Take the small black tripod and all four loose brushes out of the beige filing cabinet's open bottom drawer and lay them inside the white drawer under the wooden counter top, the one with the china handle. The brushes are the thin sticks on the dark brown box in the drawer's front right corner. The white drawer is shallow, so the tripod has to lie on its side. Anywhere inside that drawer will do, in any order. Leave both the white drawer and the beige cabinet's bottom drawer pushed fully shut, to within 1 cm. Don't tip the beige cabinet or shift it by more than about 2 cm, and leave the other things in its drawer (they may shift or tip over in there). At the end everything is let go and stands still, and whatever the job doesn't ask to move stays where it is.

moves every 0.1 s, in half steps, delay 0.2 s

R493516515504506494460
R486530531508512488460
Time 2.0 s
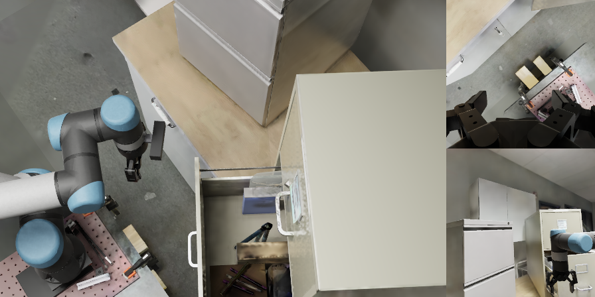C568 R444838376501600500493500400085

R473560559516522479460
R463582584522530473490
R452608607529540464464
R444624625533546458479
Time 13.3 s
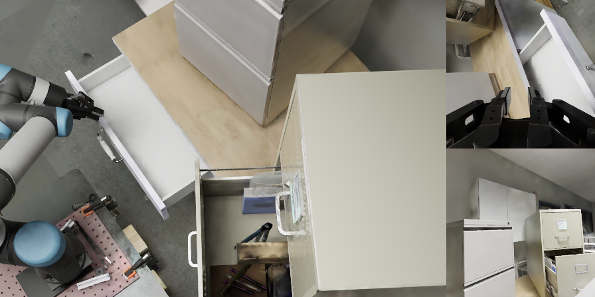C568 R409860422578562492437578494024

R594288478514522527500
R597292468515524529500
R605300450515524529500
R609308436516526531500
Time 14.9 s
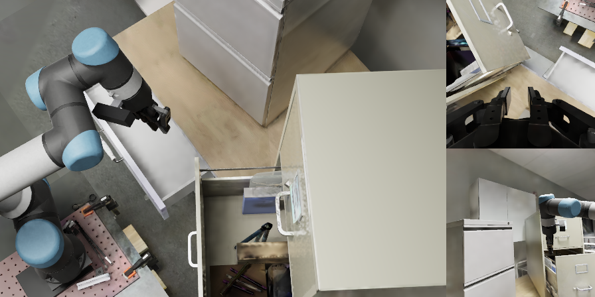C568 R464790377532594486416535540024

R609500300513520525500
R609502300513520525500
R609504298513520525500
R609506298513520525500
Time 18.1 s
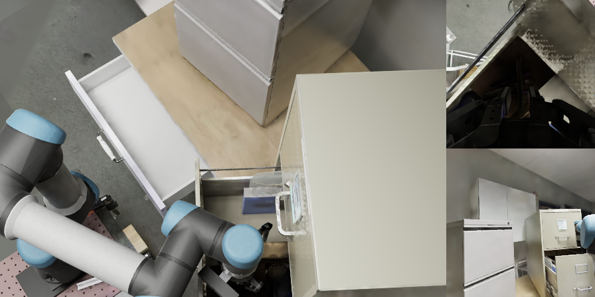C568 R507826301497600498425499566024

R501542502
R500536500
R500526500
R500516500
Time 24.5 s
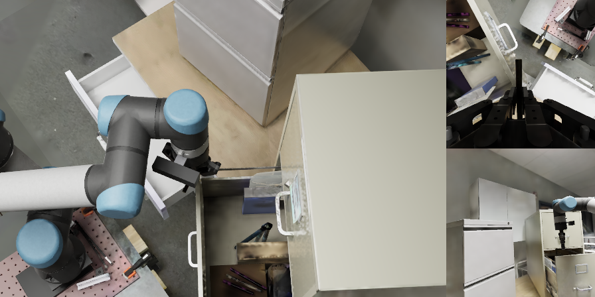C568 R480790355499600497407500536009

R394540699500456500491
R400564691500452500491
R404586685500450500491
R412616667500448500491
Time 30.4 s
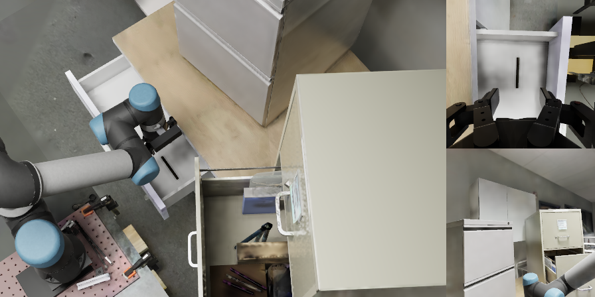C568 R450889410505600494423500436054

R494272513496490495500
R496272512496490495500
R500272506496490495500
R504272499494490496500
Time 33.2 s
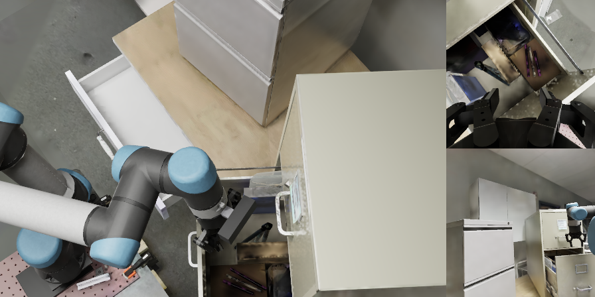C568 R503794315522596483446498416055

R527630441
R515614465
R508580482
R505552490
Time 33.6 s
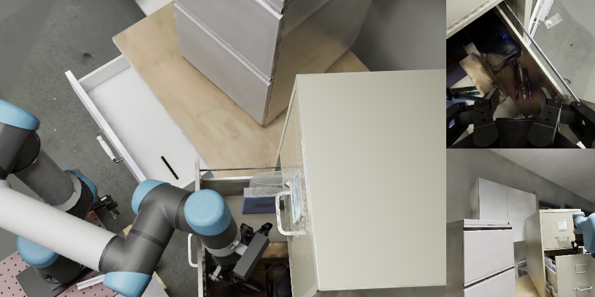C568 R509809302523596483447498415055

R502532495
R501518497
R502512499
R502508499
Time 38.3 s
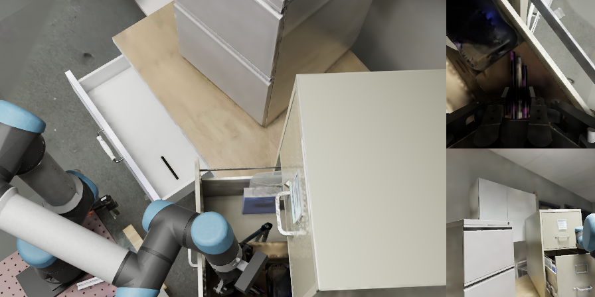C568 R510832300522596483446498416023

R500412504
R500436504
R499456503
R501472502
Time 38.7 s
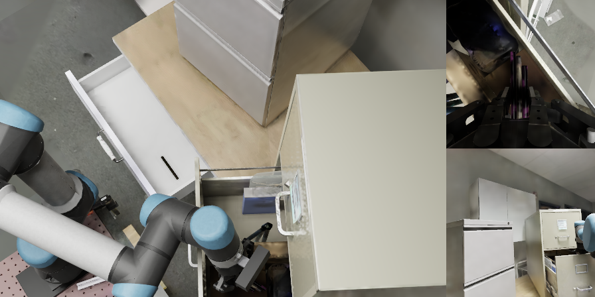C568 R510822300522596483446498416023

R501482502
R501488502
R501490502
R501492502
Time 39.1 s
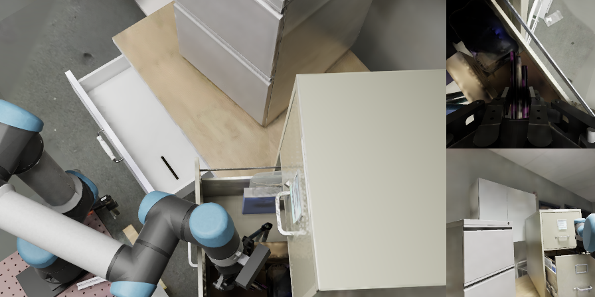C568 R510819300522596483446498416023

R501494502
hold
hold
hold
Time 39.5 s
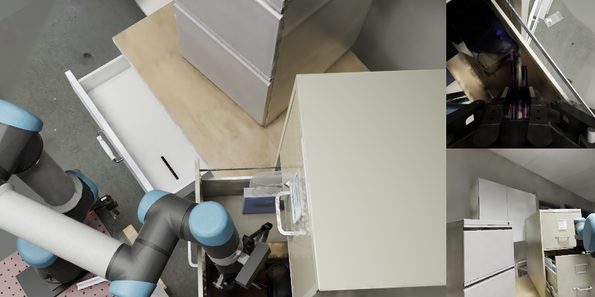C568 R510818300522596483446498416023

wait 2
R498478501
R497454503
R490412519
R483376534
R462362571500504500490
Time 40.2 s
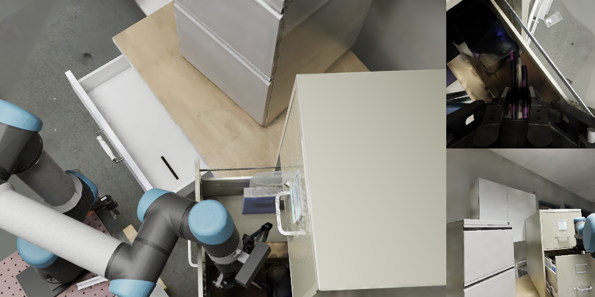C568 R510815301522596483446498416023

R443358604
R422386640500508500490
R405414665500508500490
R394444682500510500490
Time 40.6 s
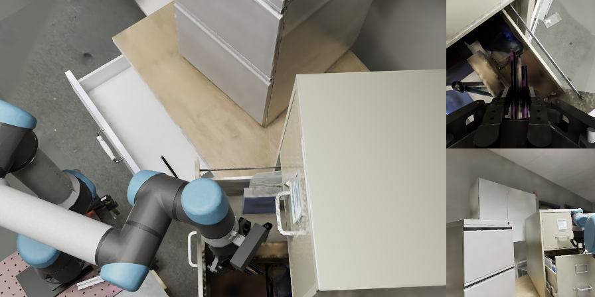C568 R506800308522596483446498416023

R390466692500510500490
R387480695500510500490
R385490698501510502490
R384496699501510502490
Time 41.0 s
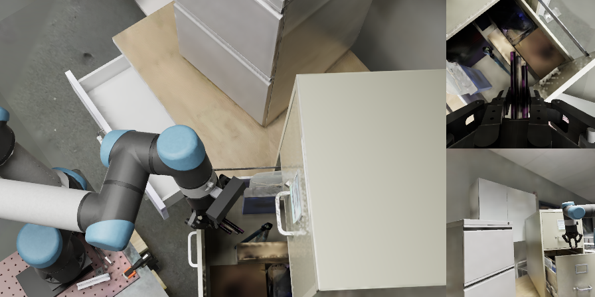C568 R495791329522596482442498418023

R384498699501510502490
R384498699500510500490
R383498697500510500490
R384496699500508500490
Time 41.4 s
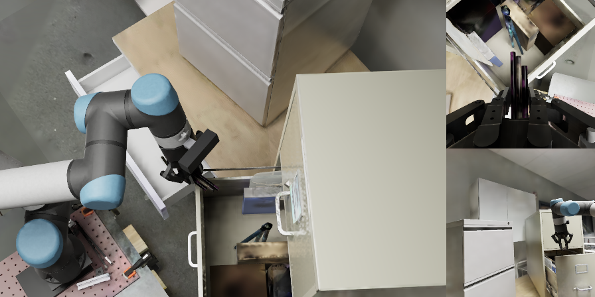C568 R481790354521596481439498421023

R384496699500508500490
R385504698500508500490
R385510698500510500490
R387524697498510501490
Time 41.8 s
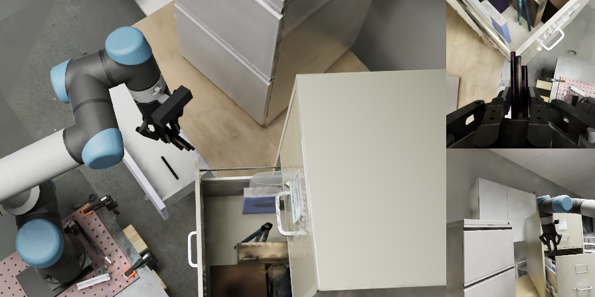C568 R467789378520596481436498423023

R387538697498512501490
R392562691498512501490
R394582686498512501490
R404612672500512500490
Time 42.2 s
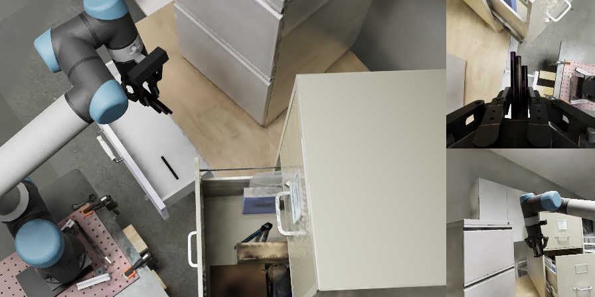C568 R454791401519596480433498426023

R411636658500514500490
R426666634500514500490
R436688615500514500490
R451708586499514503490
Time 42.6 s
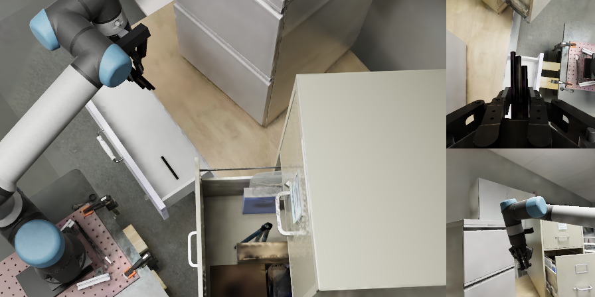C568 R442803422518596479429498430023

R462720565499512503490
R475730543499512503490
R486734525499510503490
R493738509498510501490
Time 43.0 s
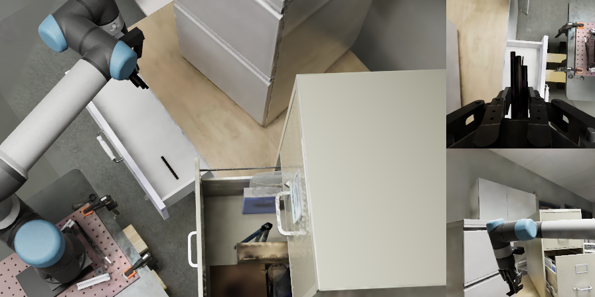C568 R436826434517596478425498434023

R499738498500510500490
R501738491500510500490
R504738488500510500490
R504738488498510501490
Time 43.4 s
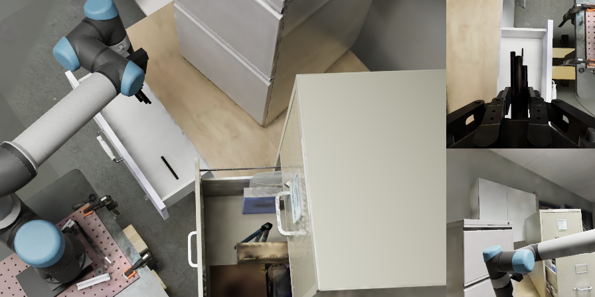C568 R435853437516596477422498437023

R503738486499510503490
R503738486499508503490
R501738487
R502738489
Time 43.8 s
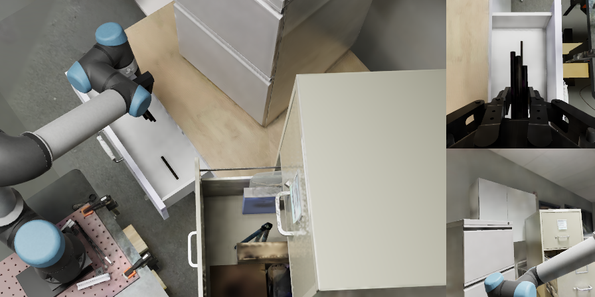C568 R436885436515596477420498440023

R500738489
R498726490
R498712490
R497678491
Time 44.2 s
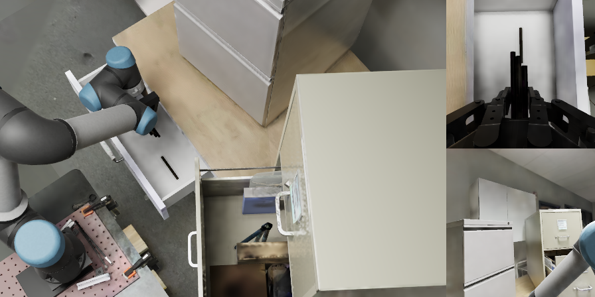C568 R436909435515596477419498441023

R497648491
R497616492
R497592492
R497564492
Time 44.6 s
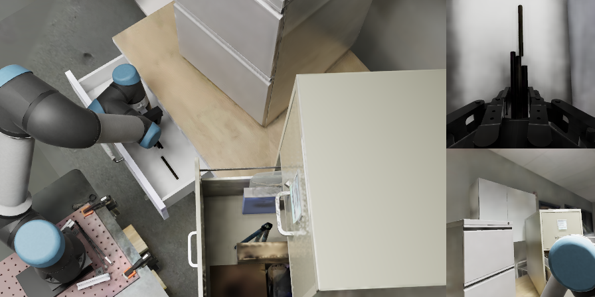C568 R436931435515596477419498442023

R497542492
R498526494498500501520
R498516494498500501520
R498510494498500501520
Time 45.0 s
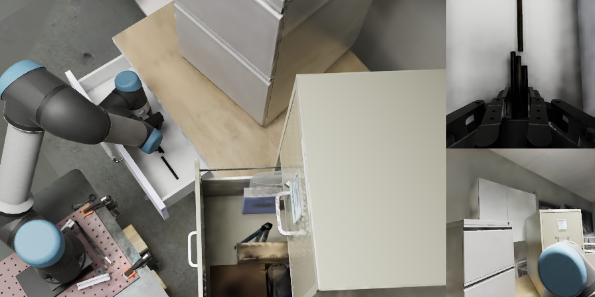C568 R436939435515596476419498442023

R499504496500500500520
R499500498500500500514
hold
R500496500
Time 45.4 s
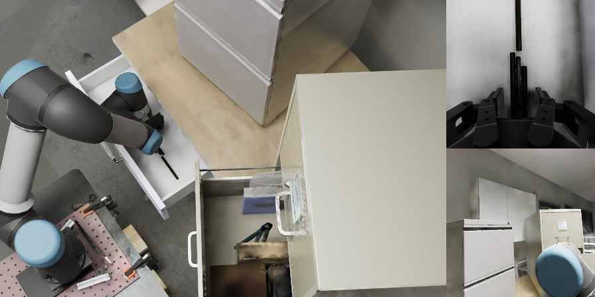C568 R436941434514596476419498442043

R500496500
R501496502
R501496502
R501496502
R501496502
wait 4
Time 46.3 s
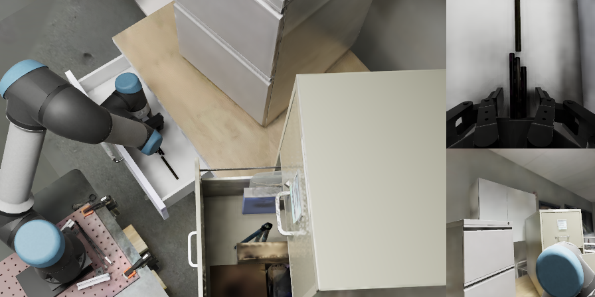C568 R436941434514596476419498442043

hold
R500476500
R500452500
R497410497499496498500
R492376495499492498500
R488340490499486496500
R484314485498482494500
R485296482497478492519
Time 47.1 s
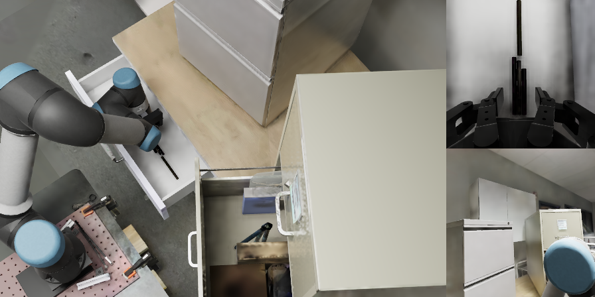C568 R436929434516596476420498440043

R484286480495476491519
R489280481495476491519
R494278483495474491519
R501276485497474491500
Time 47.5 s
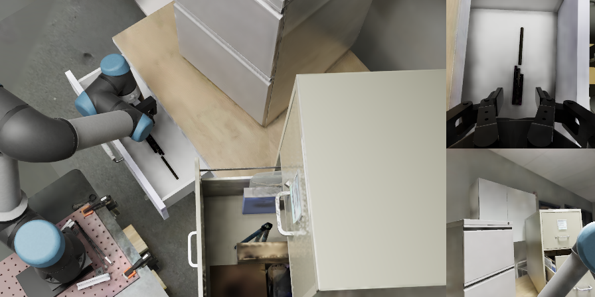C568 R435908433520595477425500434051

R505274485497474491500
R510274488497474491500
R515274488497476491500
R519274487497476491500
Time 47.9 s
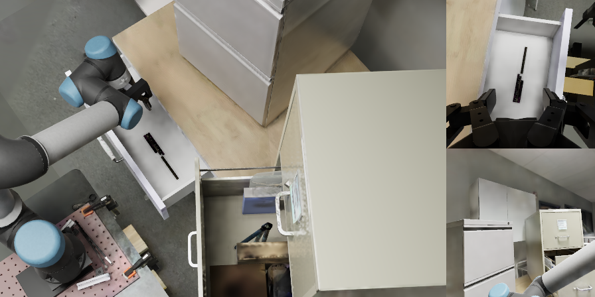C568 R435881431526594477432501427062

R520274486497474491500
R524274478497474491500
R530276472497472491500
R537280456497472491500
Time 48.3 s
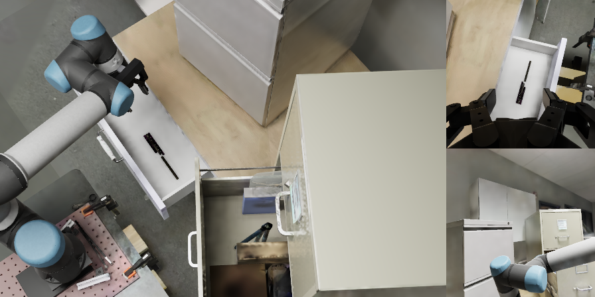C568 R437850429532592479441503419062

R546284445494470489500
R555296424494470489500
R564304408493468488500
R575324387495468487500
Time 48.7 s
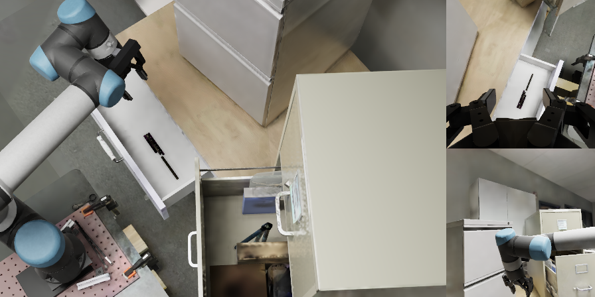C568 R442824424538591482452503412062

R584338371495466487500
R592362351495466487500
R598382338495466487500
R602408326496468489500
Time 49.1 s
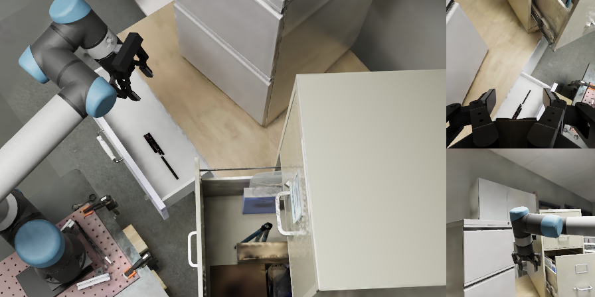C568 R450805413544588485463503407062

R606428318496470489500
R606452314494470489500
R608470309494472489500
R608486307494472489500
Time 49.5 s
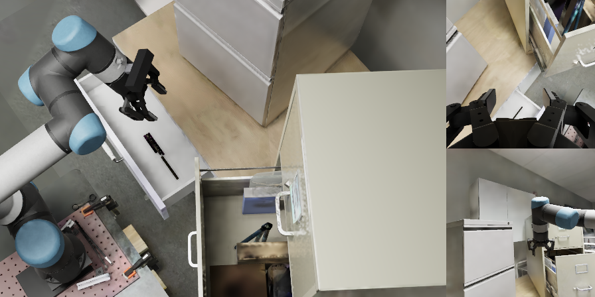C568 R462793392550586491476503403062

R609496304496474489500
R609504304496474489500
R611508303496474489500
R617522310496474489500
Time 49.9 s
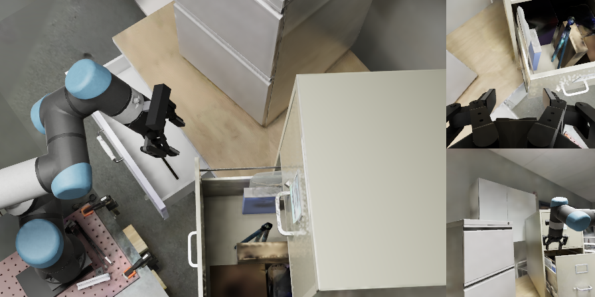C568 R475790369554584495487502401062

R624536316496472489500
R632564338497476491500
R639588357497482492500
R633604393499488496500
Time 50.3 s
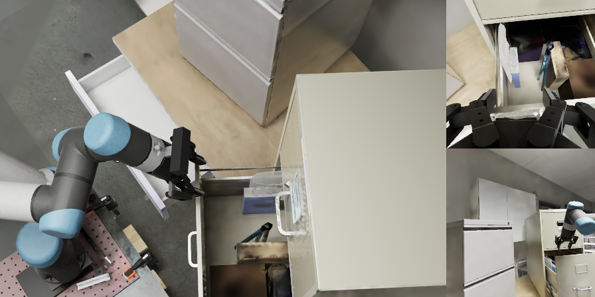C568 R489792347558581500498501400062

R623614423499492498500
R600604453
R579592473
R552566485
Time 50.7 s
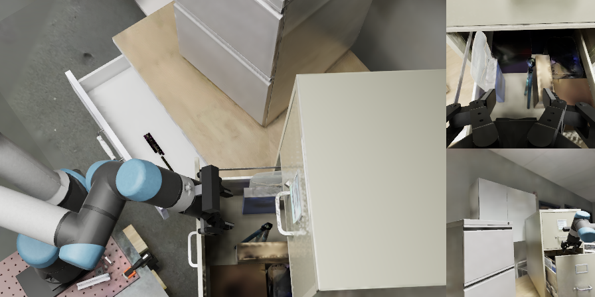C568 R505802333560580503505500400062

R533544492
R518528498
R510518498
R506512500
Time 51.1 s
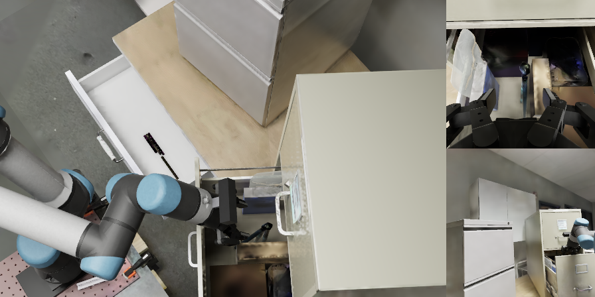C568 R512810330560580503505500400062

R504510500
R503508501
R501506502
hold
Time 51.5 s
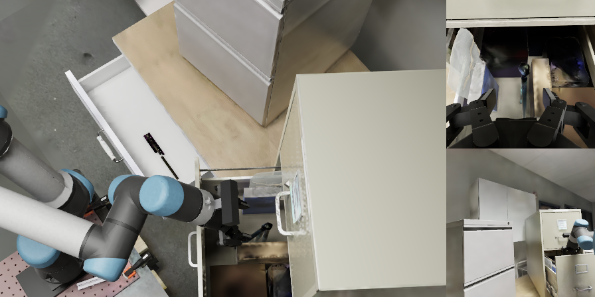C568 R513812330560580503506500400062

hold
hold
hold
hold
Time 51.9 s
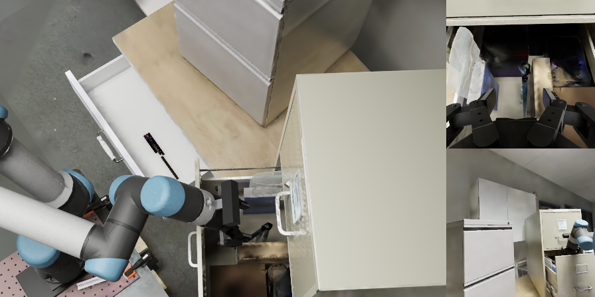C568 R513813330560580504506500400062

R514516497
R529534498
R545554496500502500500
R558570496
R556570496
R552566498
R544558499
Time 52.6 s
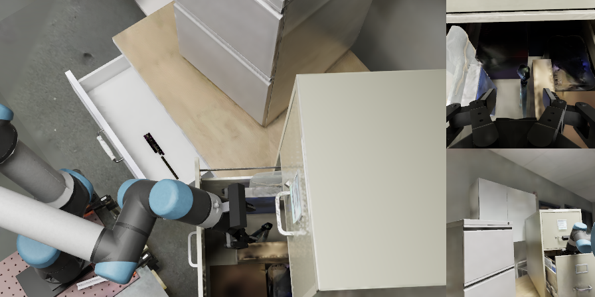C568 R518818330560580503505500400062

R538550499
R527536498
R517524500
R510514498
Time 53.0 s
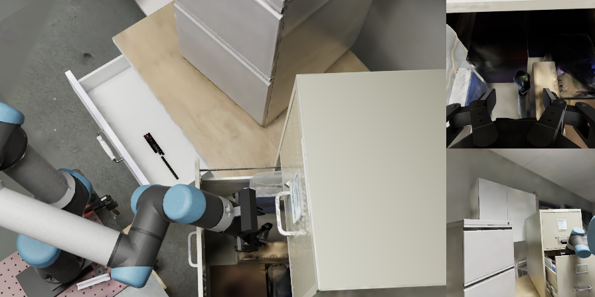C568 R523825330560580503505500400062

R504508500
R502504499500502500460
R502502499500502500460
R500502500500502500460
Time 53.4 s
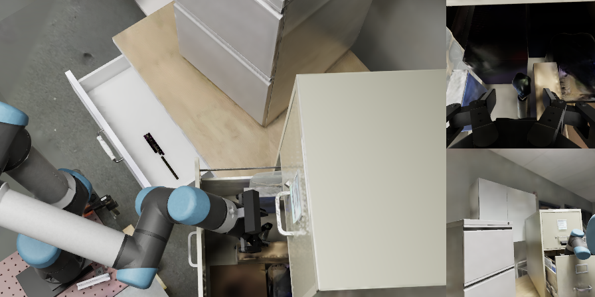C568 R525827330560580503505500400062

hold
R500500500500500500460
R500500500500500500466
R500500500500498500465
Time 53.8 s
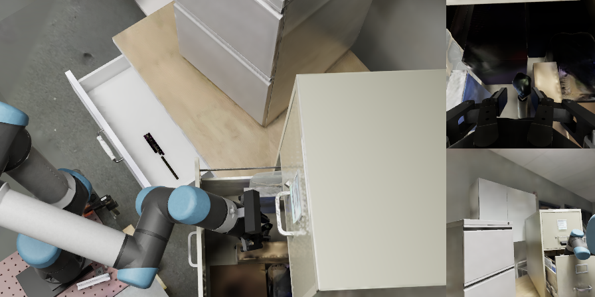C568 R525827330560580503504500400035

R500500500500498500465
hold
hold
hold
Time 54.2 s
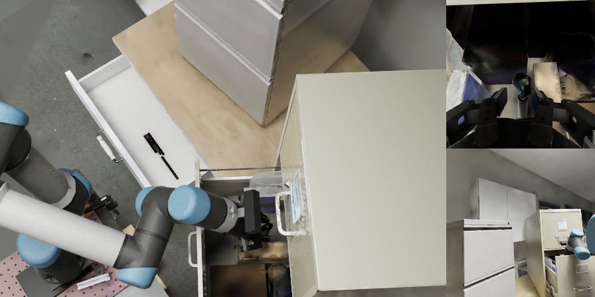C568 R525827330560580503505500400035

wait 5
R496482501
R492464503
R487440505
R483416506
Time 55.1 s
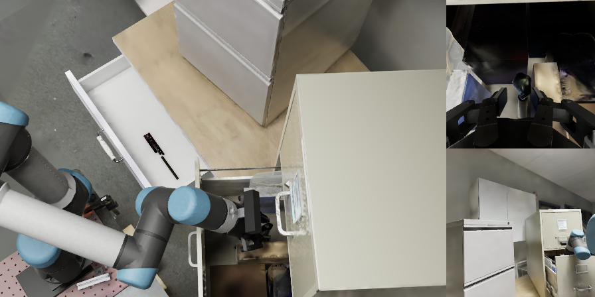C568 R525827330560580503505500400035

R475382507
R469356509
R466344511
R464340511
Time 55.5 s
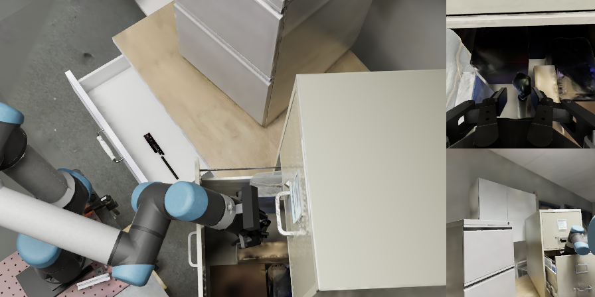C568 R523819330559580504505501400035

R467360510
R473380508
R481414505
R488442502
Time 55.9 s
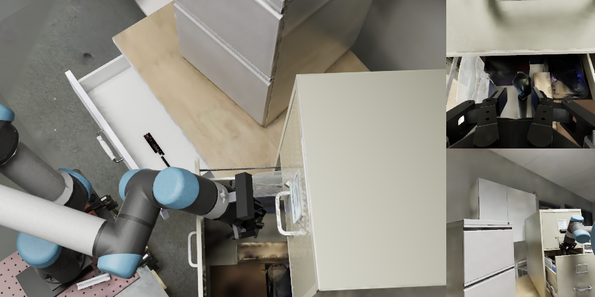C568 R519803332559581504505501400035

R492464503
R496476501
R498484501
R500492500
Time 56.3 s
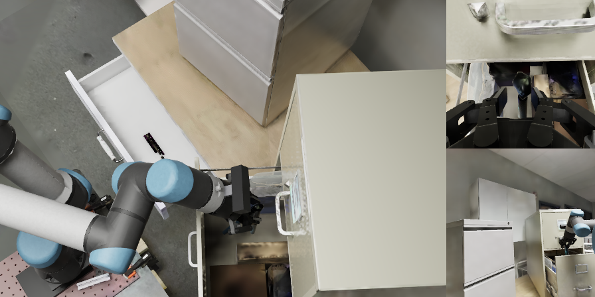C568 R517795332559580503505501400035

hold
hold
R500504500
R500504500
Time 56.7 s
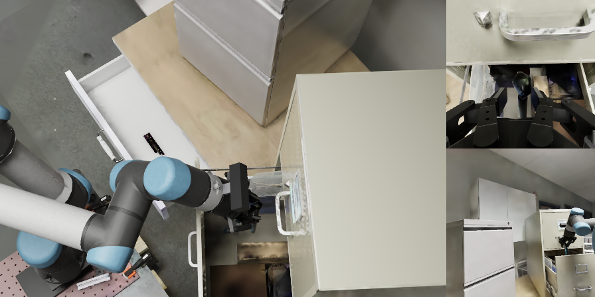C568 R517793332560580503505500400035

R500506500
R500506500
R500506500
R500504500
hold
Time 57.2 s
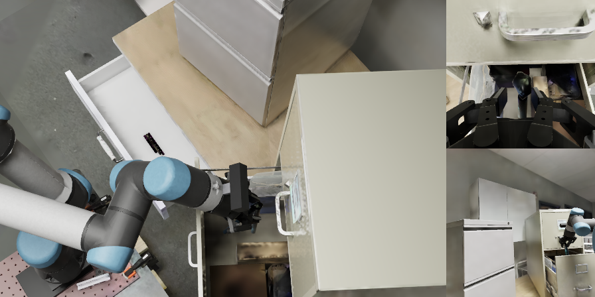C568 R517793332560580503505500400035

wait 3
R501476502
R499450503
R498404505
R498366507
